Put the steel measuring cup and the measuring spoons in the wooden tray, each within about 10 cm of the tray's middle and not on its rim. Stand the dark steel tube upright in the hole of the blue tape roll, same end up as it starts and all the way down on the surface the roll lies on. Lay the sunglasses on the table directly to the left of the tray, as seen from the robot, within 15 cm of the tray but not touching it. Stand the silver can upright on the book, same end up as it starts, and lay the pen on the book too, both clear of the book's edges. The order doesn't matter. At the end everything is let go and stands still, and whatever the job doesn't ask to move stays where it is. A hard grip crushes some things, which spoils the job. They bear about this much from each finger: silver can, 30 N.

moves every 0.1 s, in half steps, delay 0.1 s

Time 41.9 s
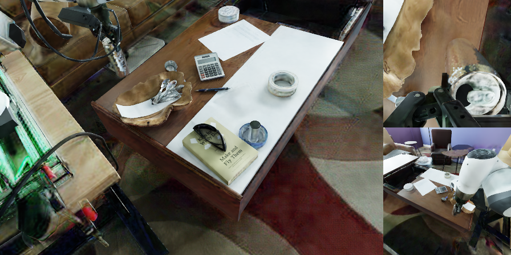C552 R414636451501600502415500552053e398471407

R496482483
R497482486
R498484492
R499488496
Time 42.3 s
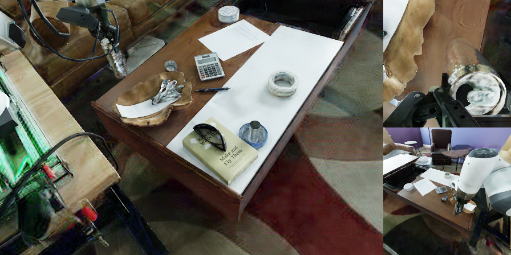C552 R413635449500600500415500552053e398469407

R500494498
hold
R496504501
R499506502
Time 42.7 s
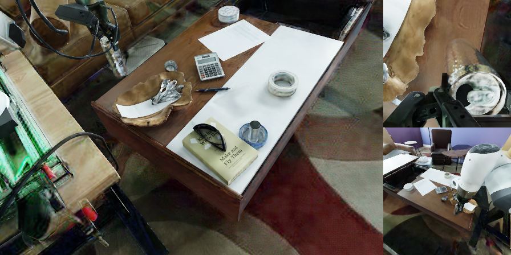C552 R413633448500600500415500553053e398468405

R499506504
R501506504
R503506503
R503506503
R503506503
R503506503
R503506503
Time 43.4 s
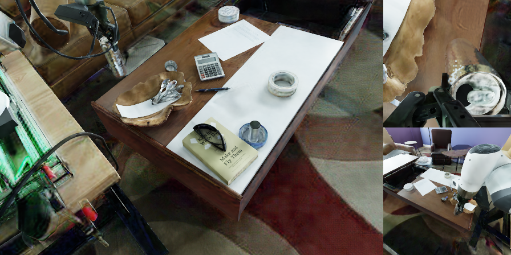C552 R413633448499600500415500552053e398468405

R501504504
R501504504
R501502504
R501502504
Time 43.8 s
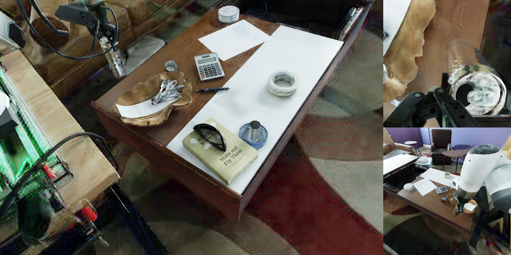C552 R413633448499600500415500552053e398468406

hold
hold
R509482494
R517464486
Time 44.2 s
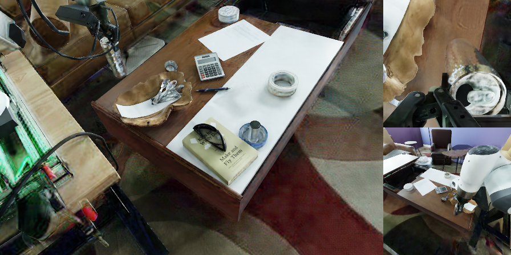C552 R413634449499600500415500552053e399468405

R551448455
R581434420
R610436385
R627444362
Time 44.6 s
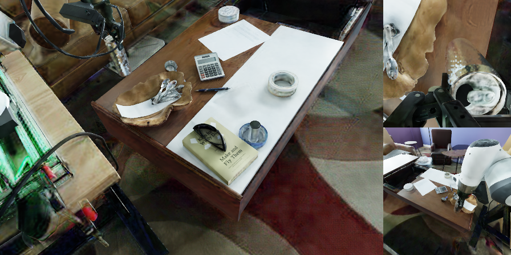C552 R421630445500600500415500552053e403465402

R629456355
R625466356
R621474363
R619480370
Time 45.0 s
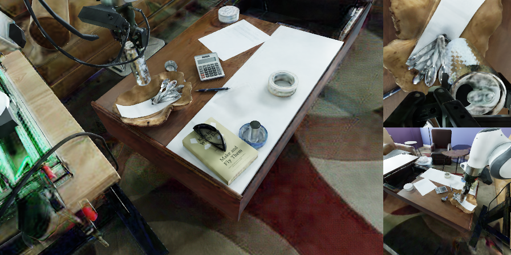C552 R443627424499600498415500552053e417461390

R618482374
R618482378
R621484382
R624484385
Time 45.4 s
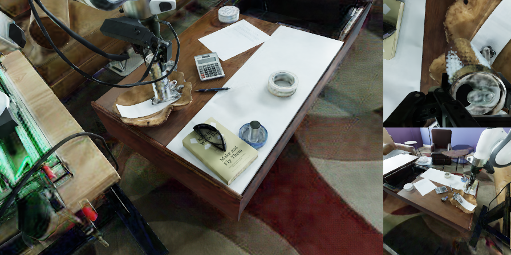C552 R463626403499600499415500552053e429460376

R629488386
R628492384
R629498386
R629504388
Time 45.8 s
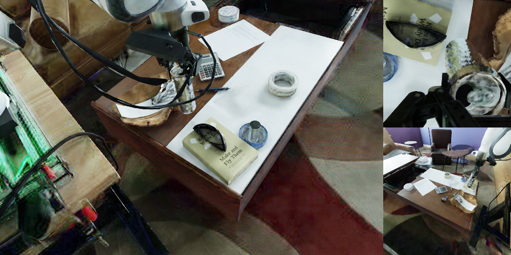C552 R483624383500600500415500553053e437461360

R630510390
R632516390
R626526399
R619534407
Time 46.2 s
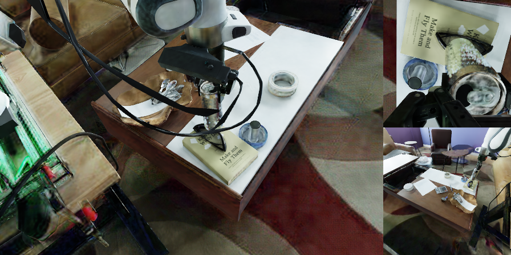C552 R503624364500600499415501553053e443465346

R585558442
R555580472
R525592500
R510592514
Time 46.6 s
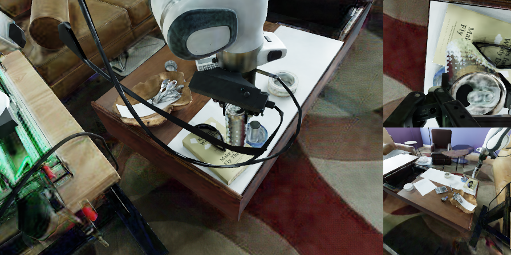C552 R515631352500600500415500553053e449473338

R506574517
R510554514
R514534513
R515522511
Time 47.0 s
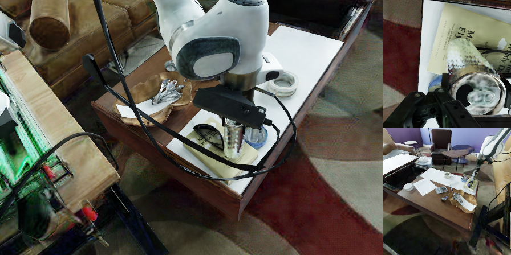C552 R514642352497600500415498553053e452483338

R513512509
R510506508
R508504506
R506502507
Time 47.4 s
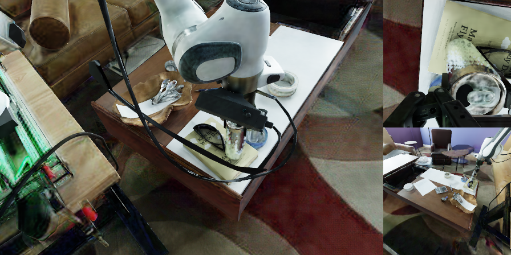C552 R515643353498600500415498553053e453485338

R506502507
R503502505
hold
hold
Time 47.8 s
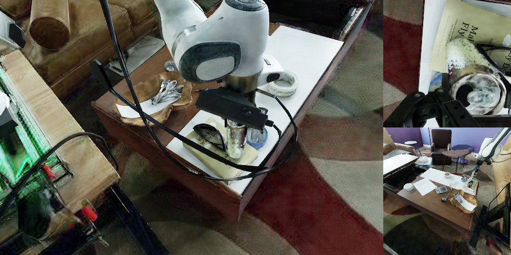C552 R516644354499600500414499552053e453485339

hold
hold
R500498498500502500521
R500498500500502500521
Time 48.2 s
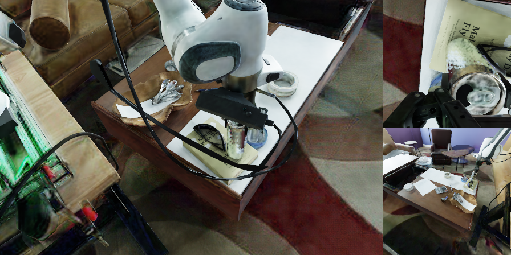C552 R516644353499600500414500551054e453485339

R499498502500502500518
R499498502500502500509
hold
hold
